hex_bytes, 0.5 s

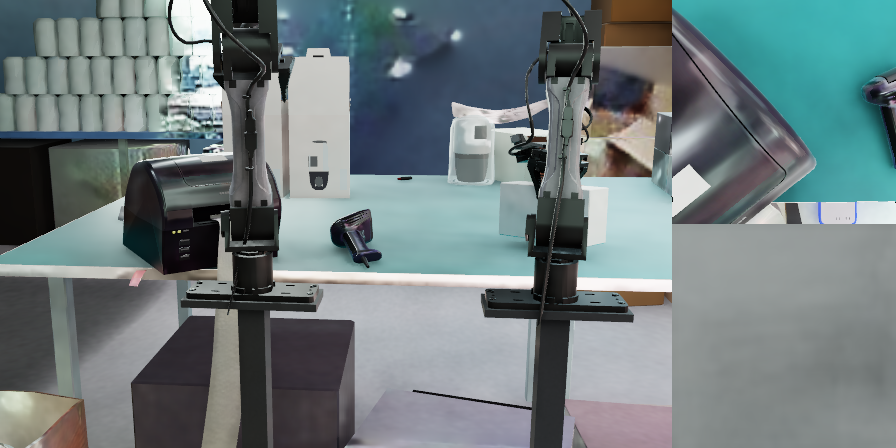R 422 261 1451, -12 99 3, 74 7 66, 67. L -143 62 1409, 7 89 45, 99 -2 -12, 94. Camera 369, 0 21 98, 100 1 0

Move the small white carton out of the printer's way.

5F3A0879B7AE80F9895C3800800800800800800000
